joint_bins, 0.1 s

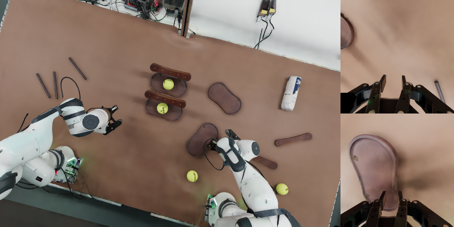R joints 20 5 -3 -156 57 146 -12, 312 -352 45, -19 43 -88, -40 -85 -33, 30. L joints -17 -5 -18 -157 23 159 72, 356 295 115, 20 5 -98, -76 64 -12, 37. Camera 367 -64 1436, 6 1 -100, 28 -96 1

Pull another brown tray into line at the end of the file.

128 128 128 128 128 128 128 90 126 121 144 121 111 125 150 109
